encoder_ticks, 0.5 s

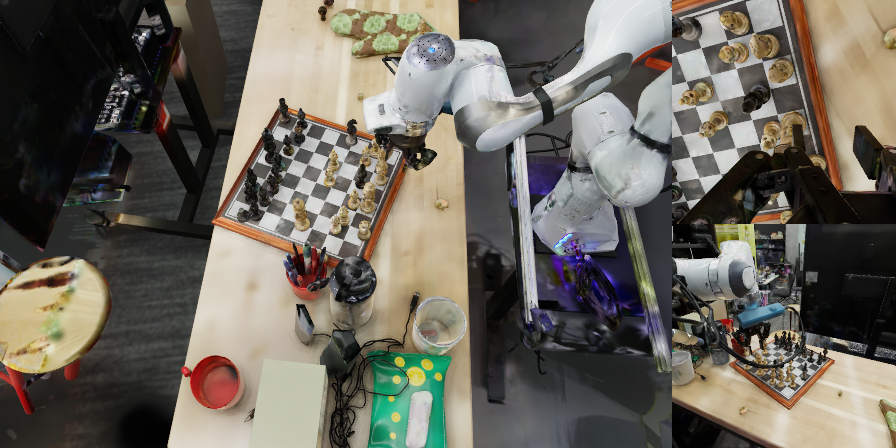R joints 13 -23 -5 -138 -9 118 -44, 437 39 192, 5 -10 -99, -83 54 -10, 42. Camera 512 661 1101, 4 -45 -89, -100 -7 -1
2201,1791,1991,481,1940,3390,1550,42

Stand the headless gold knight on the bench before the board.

2266,1921,1996,590,2011,3403,1404,42
